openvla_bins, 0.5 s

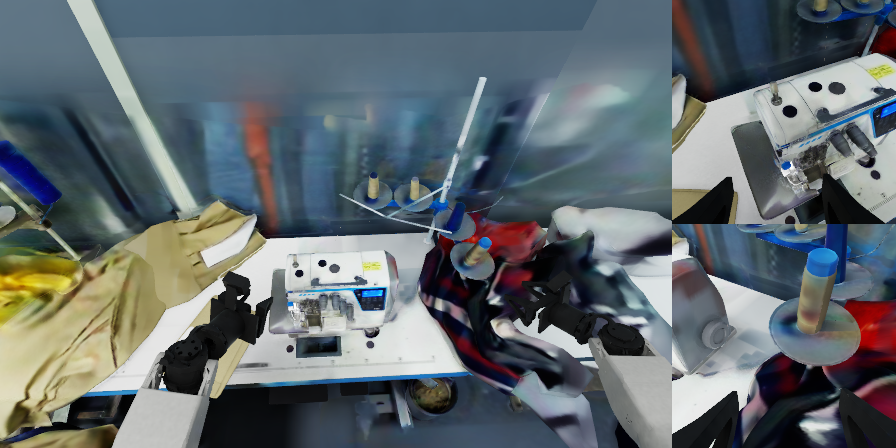R 446 166 813, -51 -34 79, 84 -41 36, 62. L -167 159 712, 34 -32 89, 92 29 -25, 54. Base. Camera 1001, 0 -66 -75

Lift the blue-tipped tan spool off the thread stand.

128 128 128 128 128 128 179 128 128 128 128 128 128 156 148 130 128
